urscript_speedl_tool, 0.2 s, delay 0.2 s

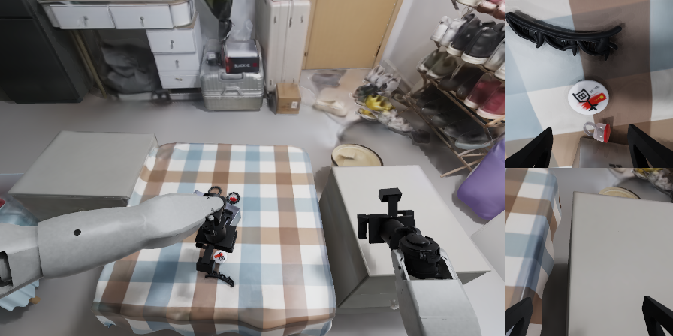R 355 597 376, 9 58 81, 99 -15 0, 89. L -92 725 340, 1 100 1, -98 0 19, 61. Base. Camera 783, 1 73 68, 100 -2 0

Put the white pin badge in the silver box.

speedl(in_tool([0.000, 0.000, 0.000, 0.00, 0.00, 0.00]), a=5) # right
rq_move(2) # right
speedl(in_tool([-0.003, -0.005, -0.003, 0.00, 0.00, 0.00]), a=5) # left
rq_move(80) # left
set_base([0.000, 0.000, 0.00])
